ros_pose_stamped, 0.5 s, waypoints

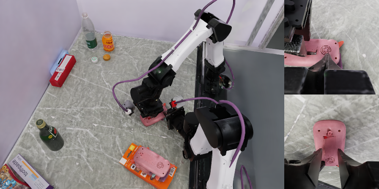R 260 -27 44, 18 15 -97, 65 -76 0, 34. L 203 -43 39, 63 -75 -21, -76 -65 2, 0. Camera 216 461 850, 10 -58 -81, -98 -19 1
right_pose: {position: {x: 0.2603, y: -0.0269, z: 0.0444}, orientation: {x: -0.932, y: -0.343, z: -0.112, w: 0.039}}
right_gripper: {position: 0.0338}
left_pose: {position: {x: 0.2031, y: -0.0430, z: 0.0392}, orientation: {x: 0.708, y: -0.321, z: 0.568, w: 0.269}}
left_gripper: {position: 0.0000}

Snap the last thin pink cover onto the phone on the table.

right_pose: {position: {x: 0.2619, y: -0.0246, z: 0.0531}, orientation: {x: -0.933, y: -0.346, z: -0.092, w: 0.035}}
right_gripper: {position: 0.0332}
left_pose: {position: {x: 0.2028, y: -0.0411, z: 0.0345}, orientation: {x: 0.715, y: -0.329, z: 0.560, w: 0.259}}
